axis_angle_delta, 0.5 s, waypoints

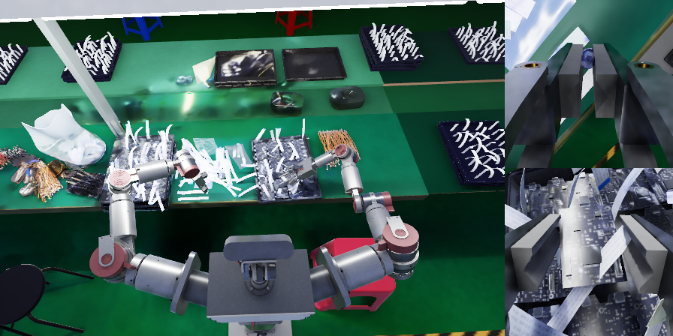R 511 -144 70, -2 73 -69, 98 -12 -16, 41. L 483 261 62, 7 -8 -99, -79 -61 0, 7. Camera -189 8 1344, 52 0 -85, -4 -100 -2

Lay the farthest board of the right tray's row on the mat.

right position: 0.5 9.8 5.4; rotation: -0.30 -0.51 -0.81 7.0; gripper: 2.7
left position: 0.0 0.0 0.0; rotation: 0.20 0.37 0.91 0.1; gripper: 0.0
